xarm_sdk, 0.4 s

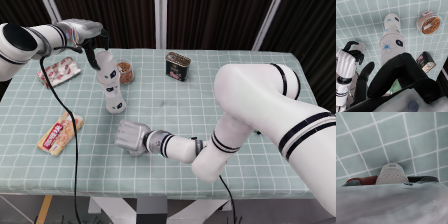R 335 82 40, 4 -2 -100, 25 97 -1, 48, tips -16 94 122, -27 134 144, -26 81 86, -46 82 82, -62 81 71. L 513 179 243, -3 -36 -93, 99 -11 1, 75, tips 10 84 132, 23 146 147, 27 81 88, 40 86 67, 56 85 55. Camera 20 -17 707, 56 0 -83, 3 -100 2
right.set_servo_cartesian([335.1, 82.5, 39.9, -179.5, 2.2, 165.4])
right.set_gripper_position(419)
right.move_thumb(-16.0, 94.2, 121.7)
right.move_index(-26.9, 134.0, 143.7)
right.move_middle(-25.6, 81.3, 86.2)
right.move_ring(-45.7, 82.1, 82.0)
right.move_little(-61.6, 81.3, 70.8)
left.set_servo_cartesian([513.0, 179.1, 243.5, 179.7, 21.4, 83.8])
left.set_gripper_position(665)
left.move_thumb(9.7, 83.9, 132.3)
left.move_index(22.8, 146.0, 146.7)
left.move_middle(26.9, 81.1, 87.8)
left.move_ring(39.6, 85.5, 67.1)
left.move_little(55.5, 85.2, 54.5)

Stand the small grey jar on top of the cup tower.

right.set_servo_cartesian([358.7, 95.7, 104.0, -179.7, 2.3, 164.3])
right.set_gripper_position(373)
right.move_thumb(-16.1, 93.9, 122.1)
right.move_index(-26.9, 134.1, 143.7)
left.set_servo_cartesian([514.2, 200.1, 278.1, 179.5, 21.3, 83.8])
left.set_gripper_position(727)
left.move_index(22.8, 145.8, 146.7)
